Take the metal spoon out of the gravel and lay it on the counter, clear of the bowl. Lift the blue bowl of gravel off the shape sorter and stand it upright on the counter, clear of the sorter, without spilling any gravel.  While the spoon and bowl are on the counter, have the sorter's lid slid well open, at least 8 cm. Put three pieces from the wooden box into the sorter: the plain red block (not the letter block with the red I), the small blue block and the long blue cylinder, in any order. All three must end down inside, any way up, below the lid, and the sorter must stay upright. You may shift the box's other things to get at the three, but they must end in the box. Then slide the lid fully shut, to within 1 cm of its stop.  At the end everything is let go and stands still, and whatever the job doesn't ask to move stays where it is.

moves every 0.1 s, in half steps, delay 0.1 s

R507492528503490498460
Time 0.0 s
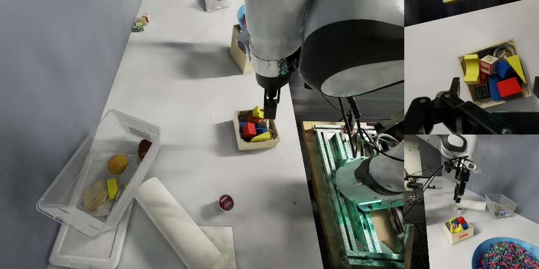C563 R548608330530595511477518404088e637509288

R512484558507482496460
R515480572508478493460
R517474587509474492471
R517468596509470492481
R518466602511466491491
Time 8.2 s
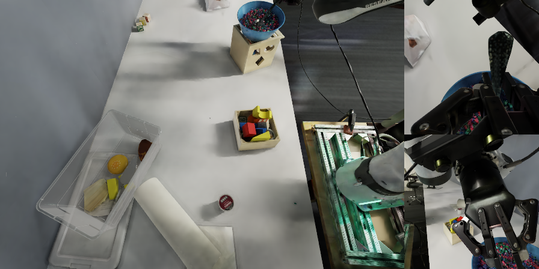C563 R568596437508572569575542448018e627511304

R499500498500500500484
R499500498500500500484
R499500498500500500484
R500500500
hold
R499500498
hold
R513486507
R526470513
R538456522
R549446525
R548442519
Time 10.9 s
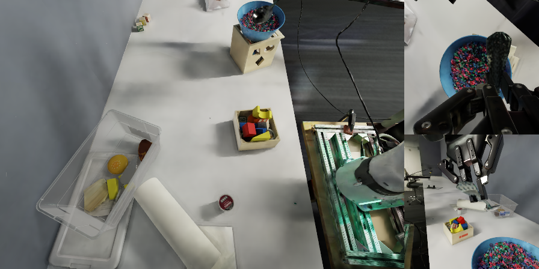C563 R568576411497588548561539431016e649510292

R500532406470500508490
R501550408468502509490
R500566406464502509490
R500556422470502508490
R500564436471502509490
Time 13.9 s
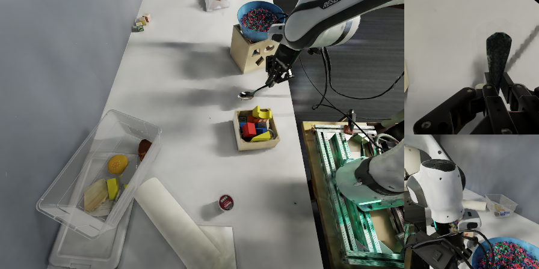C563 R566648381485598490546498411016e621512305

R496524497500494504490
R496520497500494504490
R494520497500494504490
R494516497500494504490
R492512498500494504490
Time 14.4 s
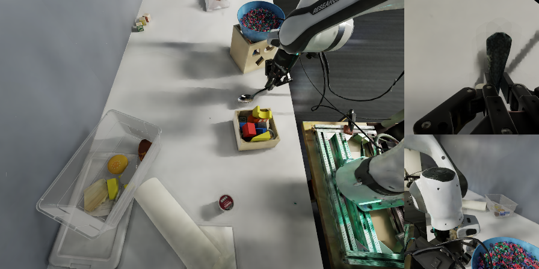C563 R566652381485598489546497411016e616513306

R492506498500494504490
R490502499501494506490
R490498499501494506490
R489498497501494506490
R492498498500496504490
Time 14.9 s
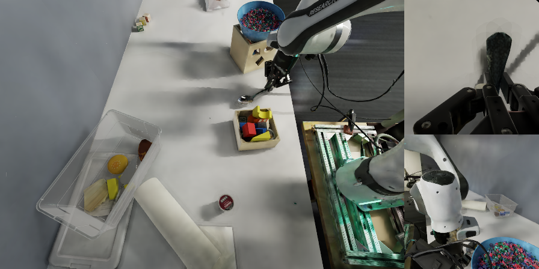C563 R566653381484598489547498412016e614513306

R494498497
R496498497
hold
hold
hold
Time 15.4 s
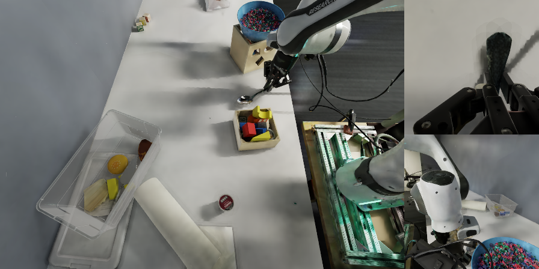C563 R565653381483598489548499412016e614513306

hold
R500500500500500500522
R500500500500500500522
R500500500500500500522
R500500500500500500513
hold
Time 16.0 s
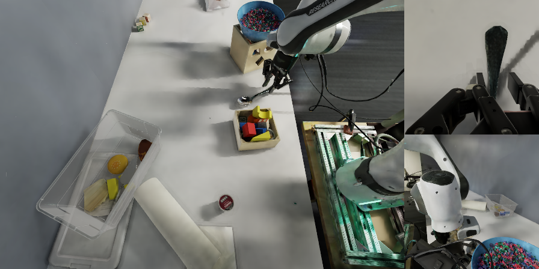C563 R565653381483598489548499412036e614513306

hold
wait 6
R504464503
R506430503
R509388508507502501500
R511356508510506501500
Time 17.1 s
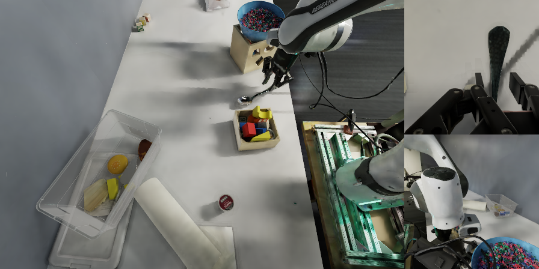C563 R565650383485598491549500413038e618513305

R508338507517512506500
R511332508525516507500
R512334516532518505500
R512344521536518503500
R510356534539518501500
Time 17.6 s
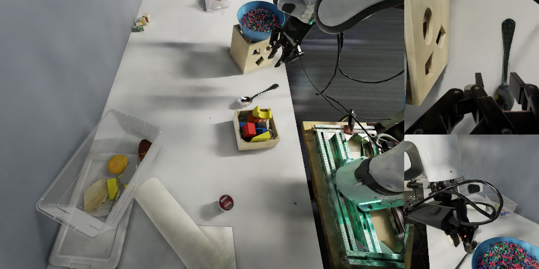C563 R564622389481598508545516412038e643510299

R510368547540520498500
R512388558539520496500
R510400566536520496500
R509440557527516494500
R508476543518512495500
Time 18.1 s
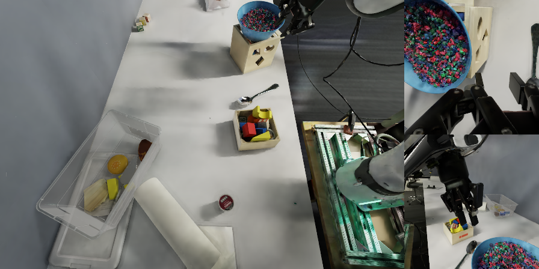C563 R562598397480592533537538415038e653511291

R508502535510510494500
R507516533508510493500
R507520533508508493500
R508518530506508494500
R509514527506508494500
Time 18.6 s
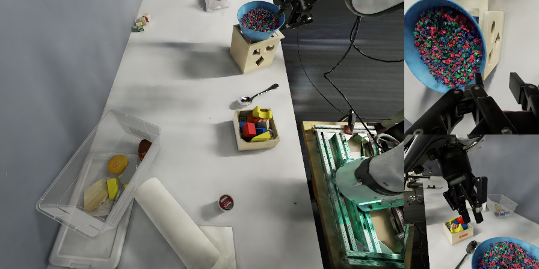C563 R562596400481591537536542417038e652511291

R511510524503508494500
R512508521503508494500
R514506520503508494500
R513506518503508494500
R511506515504506495500
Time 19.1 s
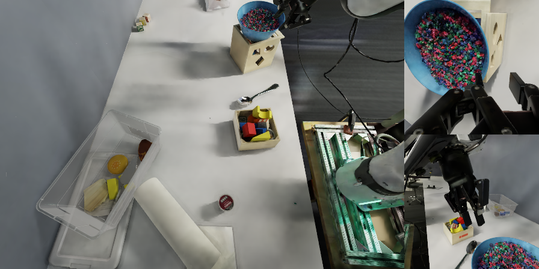C563 R562597402482590539535543416038e650510291

R508504509
R503502505
hold
hold
hold
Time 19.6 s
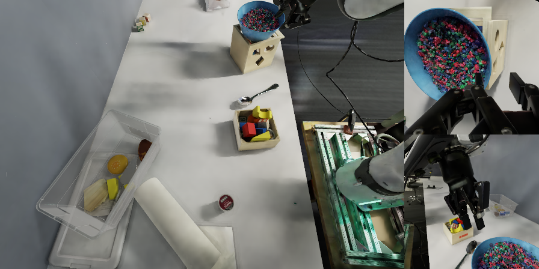C563 R563597404485590540534543416038e649510292

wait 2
R495522507500498500482
R493538516500498500482
R494544517499498498485
R495550519
R496548518
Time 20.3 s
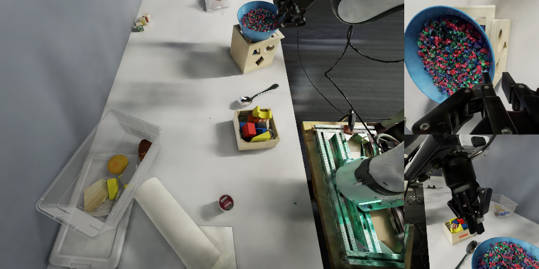C563 R562601405485590541534544417020e646510293

R495542516
R497530511
R495524507
R494520506
R494520506496498505500
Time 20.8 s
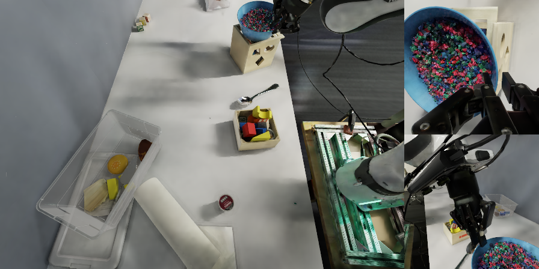C563 R561607408486590542535544417020e640509296

R494522506496498505500
R493524504496498505500
R492524502495496503500
R493518499495496503500
R492512498497494502500
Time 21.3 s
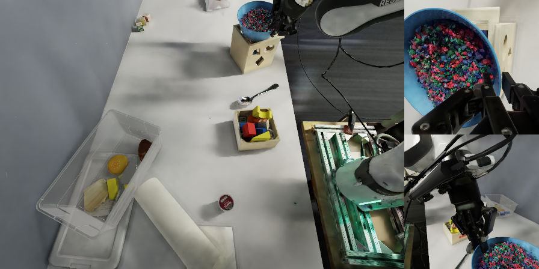C563 R561610410486590542533544417020e638509298

R494506497497494502500
R494504497497494502500
R495502496497496502500
R496502497497496502500
R496502497
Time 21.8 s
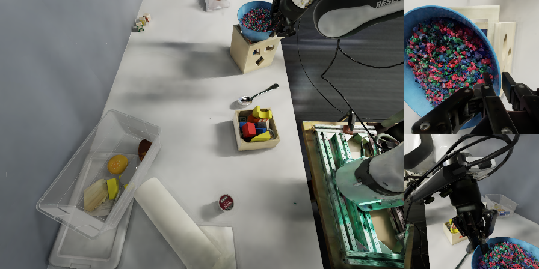C563 R561611410486590541534544417020e637509298

hold
hold
hold
hold
hold
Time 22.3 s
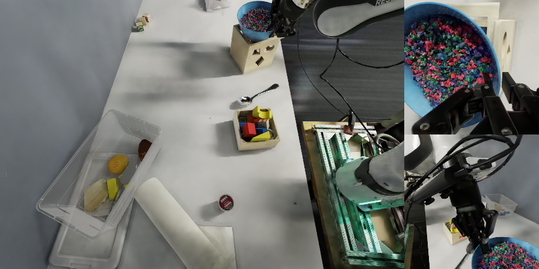C563 R560611410485590540535543417020e637510299

hold
R502500499500500500480
R502500499500500500480
R502500499500500500484
R502500499500500500494
hold
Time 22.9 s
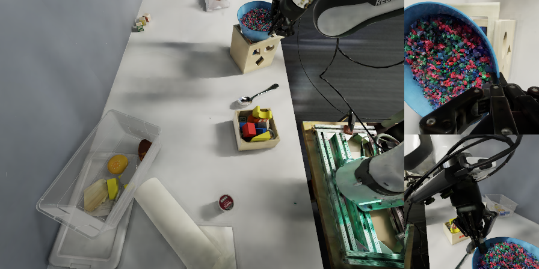C563 R560611410485590540535543417003e637510299

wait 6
R500474500
R499450498
R489434492
R478420485
R452424467
R431434454
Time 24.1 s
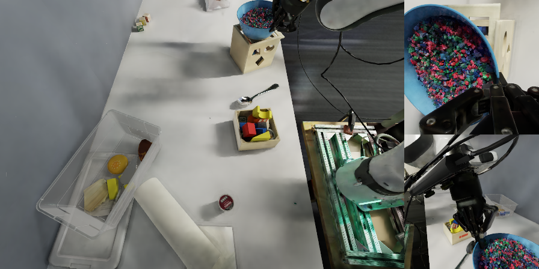C563 R560606409485591539535542416003e639509298

R439450461
R433462458
R431468459504506503497
R423468454504506503497
R436470465505506502497
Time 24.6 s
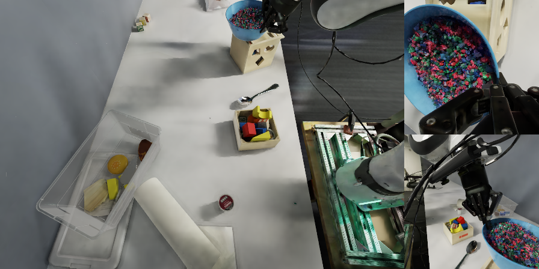C563 R548602400483591538537542417003e639509296

R433474467507506501497
R431478468507506501497
R423482465507506501497
R439482477506506499497
R437496478508506498497
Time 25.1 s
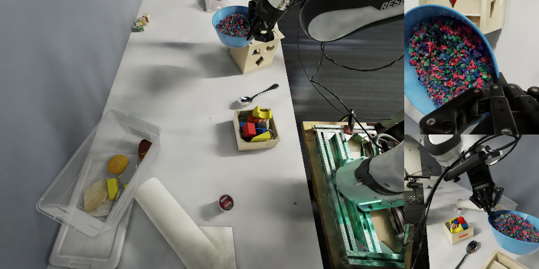C563 R536602390482591538536542417003e636509296

R437508478508506498497
R441510481509506500497
R442528482509506500497
R442542487510506501497
R444552490511506503497
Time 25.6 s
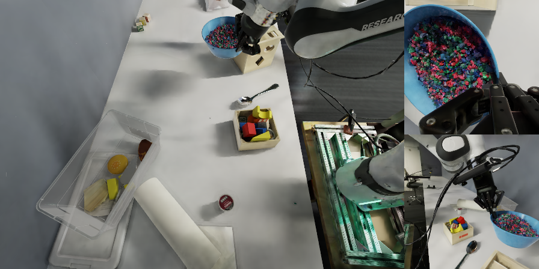C563 R528608383484591538537542417003e630509297

R447564491509504504497
R450572489507504505497
R454576487507504505497
R463556491507504505497
R463556491507502505497
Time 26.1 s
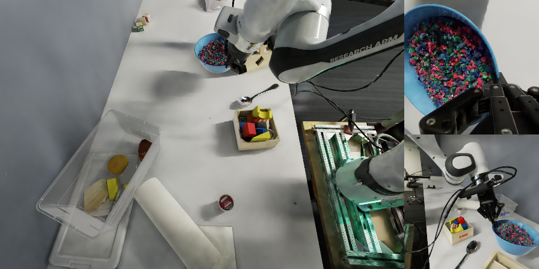C563 R521623380485590540536543417003e619511300

R463554491506502506497
R466550492506502506497
R471548493506502506497
R475542496505502504497
R477534499505502504497
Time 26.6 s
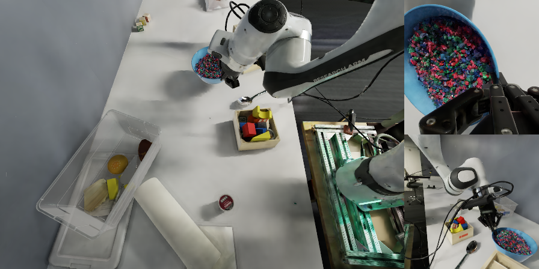C563 R517635378484590541536544418003e610514302

R480518502505502504497
R480510505506502506497
R481504506506502506497
R482504508506502506497
R483504510506502506497
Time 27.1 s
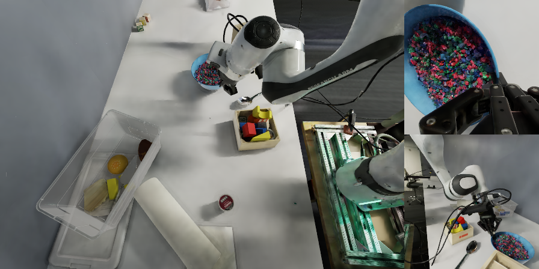C563 R517642377484590541536544418003e606516304

R483506510506504506497
R484506512505504504497
R484508509505502504497
R486506508
R488504507
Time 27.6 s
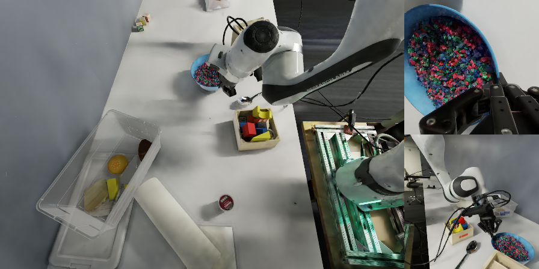C563 R516643377483589542535545418003e604516304

R490504506
R490502506
R490502506
R490502506
R493502504
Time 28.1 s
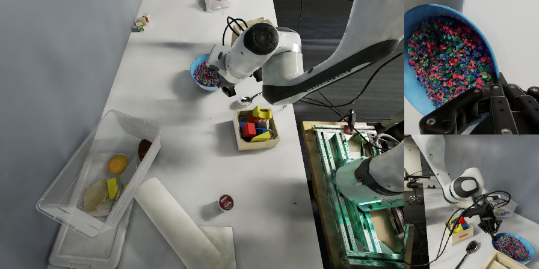C563 R515644377483589543535546419003e604517304

R495500503
hold
hold
hold
hold
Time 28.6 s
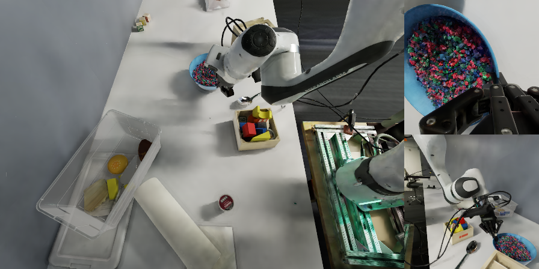C563 R514644378482588544534547419003e602517305

R502498499500500500540
R502498499500500500540
R502500499500500500540
R505502497499502498540
R507504496499502498540
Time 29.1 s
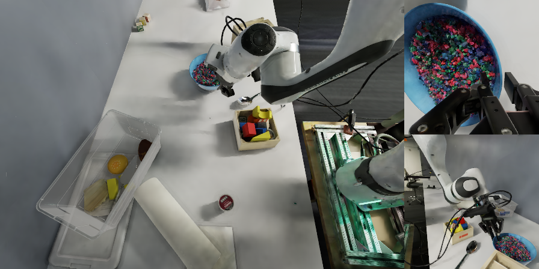C563 R514643378482588544534547419030e602517305

R507504496499502498535
R507504496499502498525
R507504496499500498516
R507504496499500498506
R505502497
